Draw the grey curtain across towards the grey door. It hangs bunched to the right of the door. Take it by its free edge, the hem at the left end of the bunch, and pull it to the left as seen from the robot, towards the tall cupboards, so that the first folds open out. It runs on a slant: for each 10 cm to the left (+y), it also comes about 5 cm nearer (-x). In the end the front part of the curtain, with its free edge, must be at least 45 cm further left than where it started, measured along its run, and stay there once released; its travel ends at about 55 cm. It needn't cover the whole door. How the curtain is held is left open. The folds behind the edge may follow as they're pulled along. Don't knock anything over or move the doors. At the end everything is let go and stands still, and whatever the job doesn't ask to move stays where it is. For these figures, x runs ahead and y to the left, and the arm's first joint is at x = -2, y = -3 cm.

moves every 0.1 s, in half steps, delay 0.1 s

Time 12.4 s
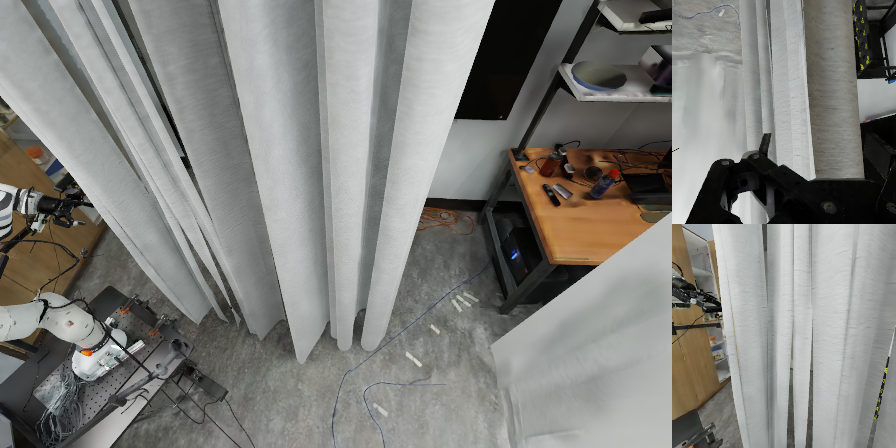C554 R249781465586550505494500600088e220730346

hold
hold
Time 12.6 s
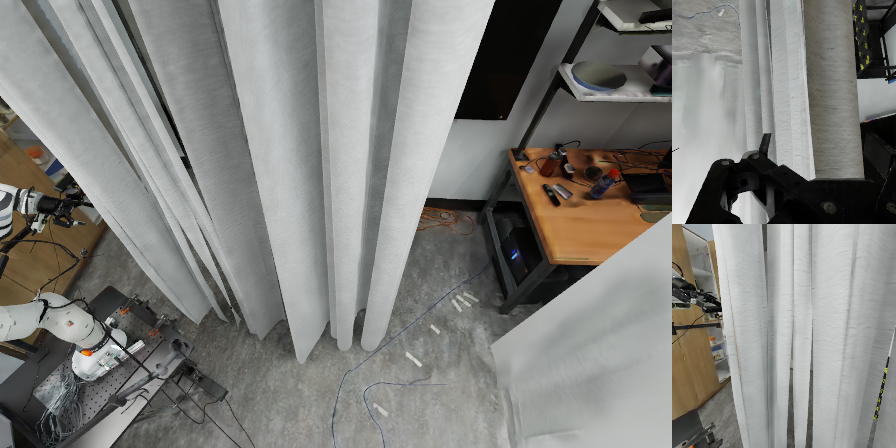C554 R249781465586550505494500600088e220730346

hold
hold
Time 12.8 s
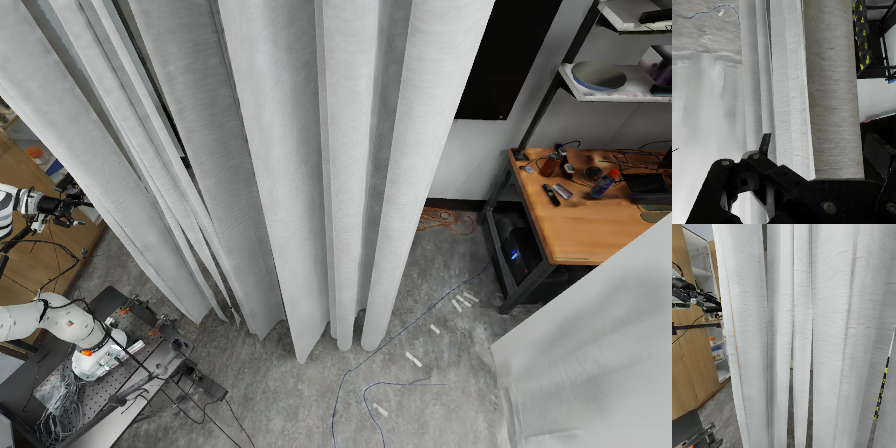C554 R250781465586550505494500600088e220730346

done
